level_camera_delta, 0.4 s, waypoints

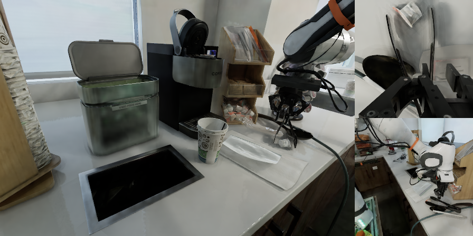R 426 267 614, 0 100 -2, -77 1 64, 31. Camera 340, 2 41 91, 100 -5 0

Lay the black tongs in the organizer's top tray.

R501540498501501499499
